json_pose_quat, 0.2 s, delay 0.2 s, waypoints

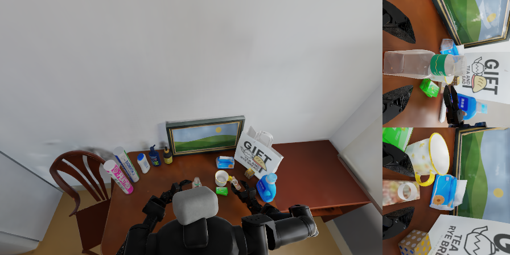R 425 -340 56, 91 21 -35, 23 -97 0, 64. L 397 -25 103, 40 -85 -34, -91 -42 -1, 84. Camera -98 2 1296, 67 -3 -74, -7 -100 -3
{"right": {"position": [0.425, -0.340, 0.056], "rotation": [0.065, -0.816, -0.095, -0.566], "gripper": 0.064}, "left": {"position": [0.397, -0.025, 0.103], "rotation": [0.306, 0.690, -0.441, 0.486], "gripper": 0.084}}

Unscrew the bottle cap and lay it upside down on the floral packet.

{"right": {"position": [0.411, -0.345, 0.109], "rotation": [0.067, -0.815, -0.093, -0.568]}, "left": {"position": [0.368, 0.040, 0.139], "rotation": [0.305, 0.693, -0.441, 0.482]}}
